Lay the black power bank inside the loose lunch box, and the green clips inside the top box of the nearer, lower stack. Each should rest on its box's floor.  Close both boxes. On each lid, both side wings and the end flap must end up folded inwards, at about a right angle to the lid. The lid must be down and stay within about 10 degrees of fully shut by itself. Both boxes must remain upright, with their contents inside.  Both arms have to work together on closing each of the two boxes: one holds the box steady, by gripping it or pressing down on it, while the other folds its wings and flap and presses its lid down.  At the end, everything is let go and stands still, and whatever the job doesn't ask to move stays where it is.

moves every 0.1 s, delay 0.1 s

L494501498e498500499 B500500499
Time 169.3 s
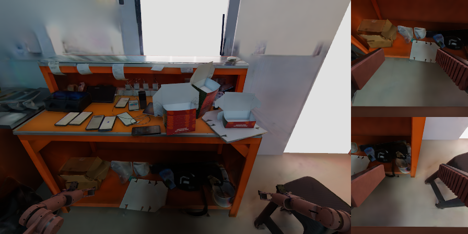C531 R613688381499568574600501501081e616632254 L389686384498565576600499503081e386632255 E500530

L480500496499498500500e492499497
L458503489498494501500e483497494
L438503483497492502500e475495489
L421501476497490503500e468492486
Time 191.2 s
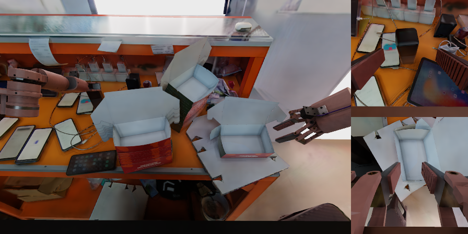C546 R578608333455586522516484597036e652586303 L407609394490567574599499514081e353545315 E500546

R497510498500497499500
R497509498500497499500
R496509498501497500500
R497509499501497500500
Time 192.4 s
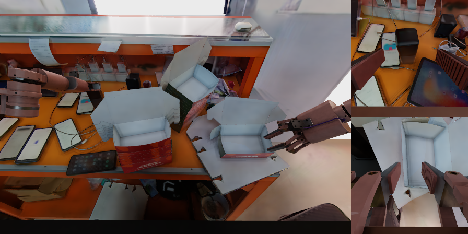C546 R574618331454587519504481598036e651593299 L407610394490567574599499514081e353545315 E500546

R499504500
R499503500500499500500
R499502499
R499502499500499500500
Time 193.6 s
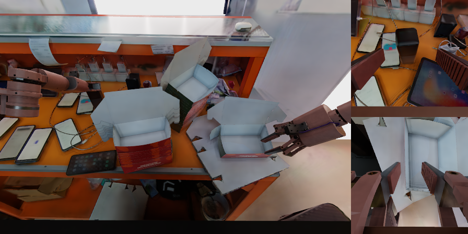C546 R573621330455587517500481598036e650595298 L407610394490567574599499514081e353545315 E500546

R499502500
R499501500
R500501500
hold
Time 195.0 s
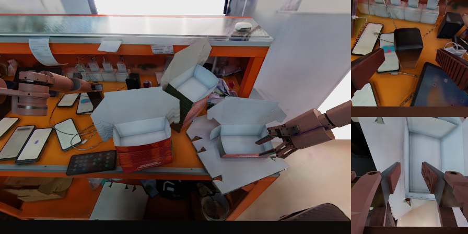C546 R570626331455588517499480598036e648598297 L405615401490567574599499514081e354548315 E500546

R497505500499499500500 L498507507
R498505500 L498507506
R498504501 L498506506500499500500
R498503500 L499504504
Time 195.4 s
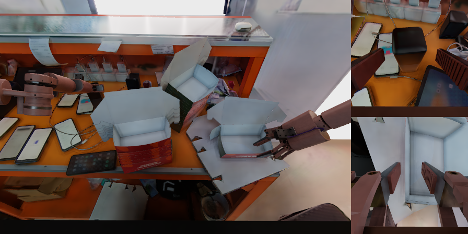C546 R569628331455588516498481598036e647599296 L404618404490567574599499514081e355549316 E500546

R498502500 L500503504
R498502501 L499504504
R498503501 L498504504
R498503500 L499504504
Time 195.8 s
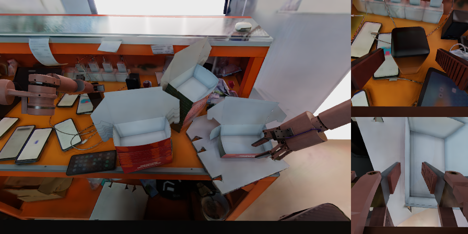C546 R568629331455588516498481598036e647600296 L404620405490567574599499515081e355550316 E500546

R499502500 L499503503
R499502500 L499503502
R499502500 L500503503
R499502500 L500502503
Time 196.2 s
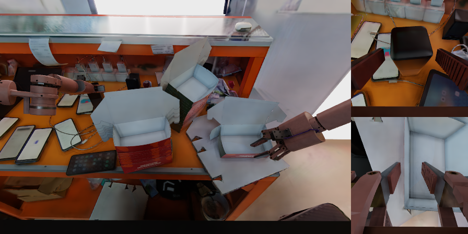C546 R568630332455588516498481598036e646600296 L403621407490567574599499515081e356551317 E500546

L499502502
R499501500 L499502502
R499501500 L500502502
R499501500
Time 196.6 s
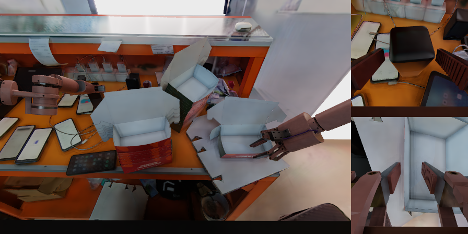C546 R567631332455588516498481598036e646601296 L403622408490567574599499515081e356551317 E500546

R500502500 L500501501
R500502500 L499502502
L499502502
R499501500 L500501501
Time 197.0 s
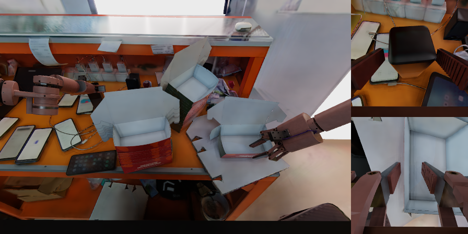C546 R567631332455588516498481598036e646601296 L403623408490567574599499515081e356551317 E500546

L500501501
R499501500 L500502502
L499502502
R499501500 L499502502
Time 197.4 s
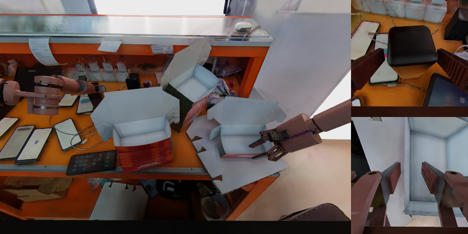C546 R567632332455588516498481598036e646601295 L403624409490567574599499515081e356551317 E500546

L500501501
hold
hold
hold
R501500500500499501464 L500500500500500501460
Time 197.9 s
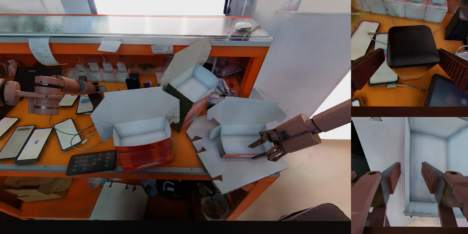C546 R567632332455588516498481598036e645601295 L403624410490567574599499515081e357552317 E500546

R500500500500499501464 L500500500500500501460
R500501500500500500477 L500500500500500500460
L500500500500500500460
L500500500500500500460
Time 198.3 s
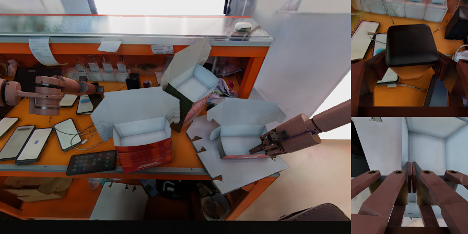C546 R566632332454587515497481598001e646602295 L403624409489567573599500514056e357552317 E500546

L500500500500500500460
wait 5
R499500499500502500499 L500494498
R499500499500504500499 L501488496
R498500500500504500499 L501486497
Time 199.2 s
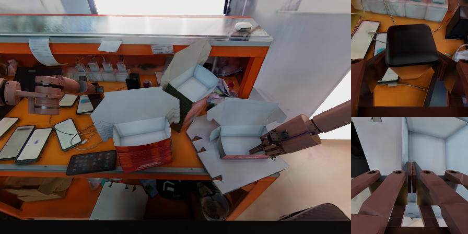C546 R566632331454587516499481598001e646602295 L403623409489567573599500515056e357551317 E500546

R498500499500505500499 L501485497
R498500499500505500499 L502486497
R498500500500505500499 L502486497
R498500499500505500499 L501485497
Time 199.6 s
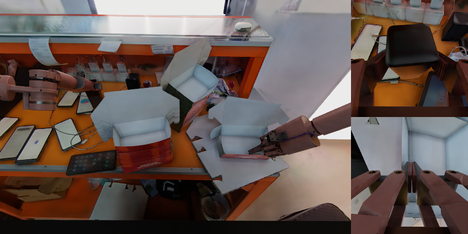C546 R566632331455587519505481598001e645602295 L403618407489567573599500515056e356548317 E500546

R498500499500503500499 L501489498
R498500500500504500499 L502490496
R498500499500505500499 L503489493500501499490
R498499499500505500499 L504488493500501498490
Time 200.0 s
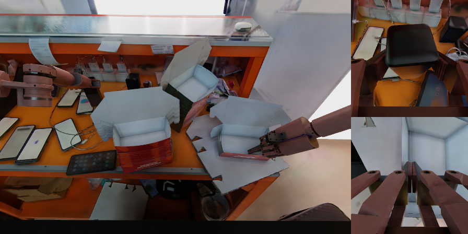C546 R565632331457587522511481597001e643603295 L404613405490568573599500514056e355546316 E500546

R498500499500505500499 L503488493500501498490
R497500499500505500499 L503488492
R497500499500505500499 L503488492499501498490
R498499500500504500499 L503488493
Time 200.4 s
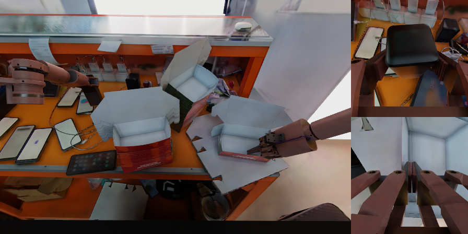C546 R564632331459587525518481596001e641604296 L405609401492568572599498513056e353544315 E500546

R499500499 L502491496
R498500499500504500499 L502492495500501499490
R498500500500505500499 L503490492500502498490
R498499500500505501499e500498502 L504489491500502498490
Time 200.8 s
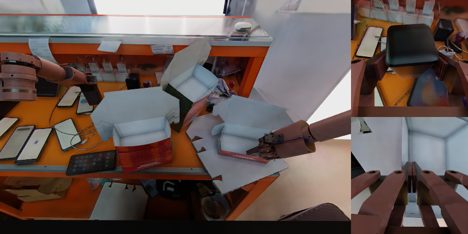C546 R563632331460588527523481595001e640604297 L406605398495569572599496512056e351542313 E500546

R498500499500505501499e500498502 L504490491500502498490
R499500499500505500499 L504490491500501498490
R498500499500505500499 L503490491499501498490
R497500499500505500499 L504489491499502498490
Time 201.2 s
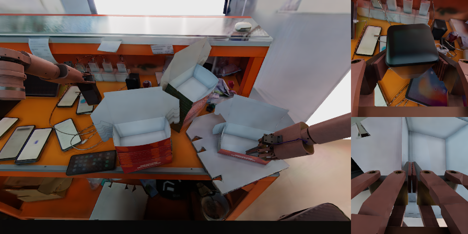C546 R563632330462587530529481594001e639604298 L408601394498570571599493509056e349541311 E500546

R498499499500503500499 L503491494
R498499500500503500499 L503491494500501498490
R498500500500505500499 L504490491
R497500499500505501499 L504490491500501498490
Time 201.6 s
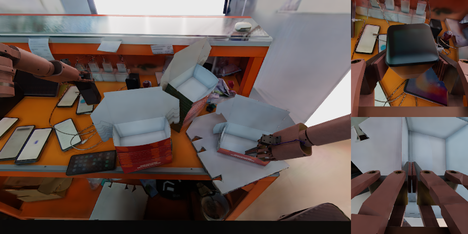C546 R562632330464588532534481592001e636605299 L409598391501571571599491508056e347539309 E500546

R497500499500505501499e498498503 L504490491500502497490
R498499499500505500499e497497504 L503489491
R498499499500504500499 L503489491500501498490
R497499499500504501499 L504489491500502498490
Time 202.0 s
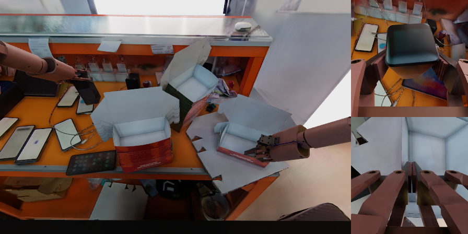C546 R561632330466588534540481590001e634605300 L411594386505571570599488506056e345538307 E500546

R498500499500504500499 L503492494
R498500500500504500499 L503492494500501498490
R498499499500505501499 L504490491499502498490
R498499499500505501499 L503489491499502498490
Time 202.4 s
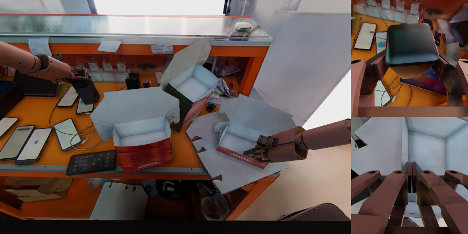C546 R561632330468588536545481587001e631605301 L412590383508572569599485504056e344537306 E500546

R497500500500505500499e497496505 L504489492
R497500499500505500499e497495506 L504489491500501498490
R497499499500505501499 L504489491500502497490
R498499500501505501499 L503489491
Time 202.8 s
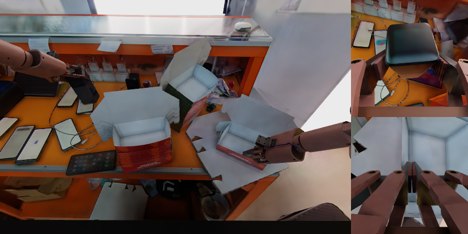C546 R560632329470588538551481584001e629604303 L414586378512572568598483502056e343535304 E500546

R498500499500504500499 L503492493500501499490
R499500499500502500519e502494505 L504492493500501498490
R499499500500500501519e508491505 L503490492500501498490
R501499501500500500514 L504489491500502498490
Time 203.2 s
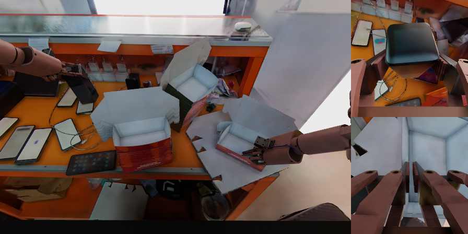C546 R559632329471588539554482582011e627604304 L415583375514572568598480500056e341534302 E500546

L504489491500502498490
L503489491500501498490
L504490491499501498490
Re508492504 L504490491499502498490
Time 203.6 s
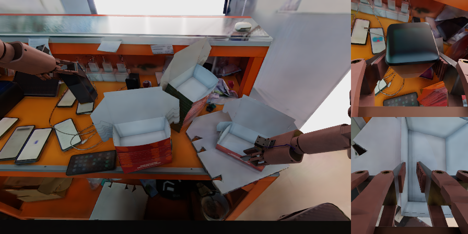C546 R559632329471588539554482582019e628603304 L416579370518572566597478498056e340533301 E500546

Re508491504 L503491493
L503491494500501498490
L504490492
L503490491500501498490
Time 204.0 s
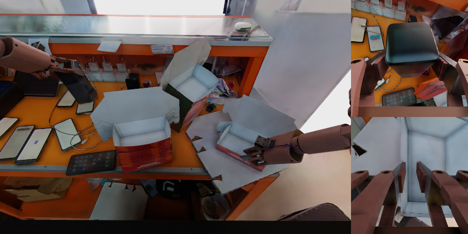C546 R559632329471587539554481582019e630601305 L418575367521573565597475496056e339532299 E500546

L504490490500502498490
Re507492504 L504489491500502498490
Re507491504 L504489491500501498490
L504489491500501498490
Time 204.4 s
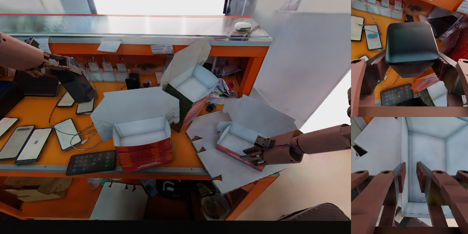C546 R559632329471587539554482582019e631600306 L419571363525573564596473494056e339531298 E500546

L503492493
R506481491 L507482482499503496490
R512461483 L513470469498505493490
R507468492501500501508e525426531 L512476479500504495490
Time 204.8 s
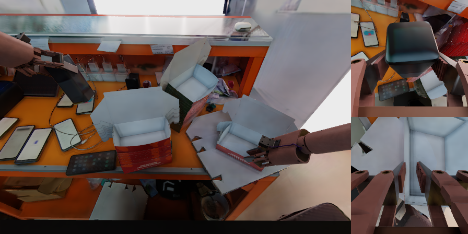C546 R560626325471588537555483582019e631595310 L422565355530573562594468491056e338529297 E500546

R508482502502501499508e514458513 L508487491500502497490
R505486501500502500505 L507492492499501498490
R502486499 L507492492500502498490
R502486500 L507493492
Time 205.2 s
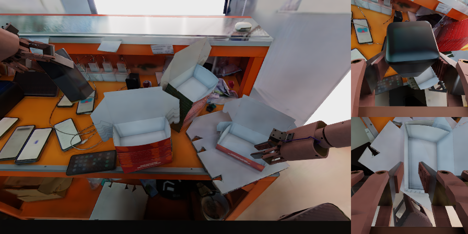C546 R563618324471588538555483582026e636576318 L425559350536572560592463489056e338527295 E500546

R502486500 L507493492500501498490
R503486499499502501500 L507492492500502497490
R502492499e506485501 L504495496
R501492501499501500512e506485501 L505496497499501499490
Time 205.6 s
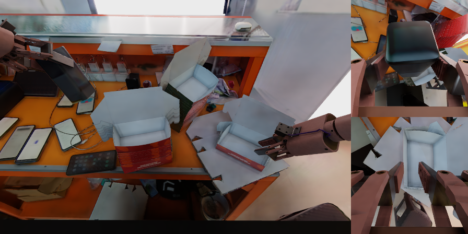C546 R563612324470588538556484581026e635570320 L428557347539571559591461487056e338526295 E500546

R502488502499502500512 L509496495499502498490
R501486502499502501507 L510496494500502497490
R501486502 L509496494499501497490
R502487501499502501500 L509496494499502498490
